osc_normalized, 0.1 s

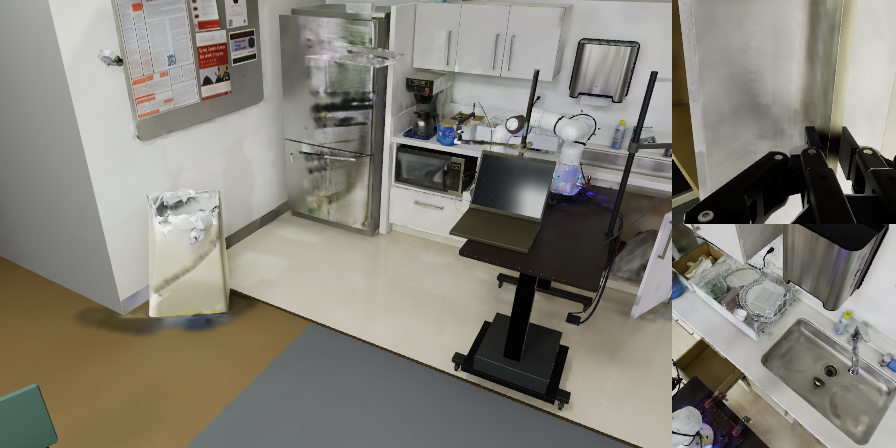R 93 468 -279, 77 -1 -64, -64 -1 -77, 18. Camera -3036 -241 1180, 76 45 -46, 51 -86 0

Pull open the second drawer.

[0.003, -0.001, 0.000, 0.000, 0.000, 0.000, 1.00]
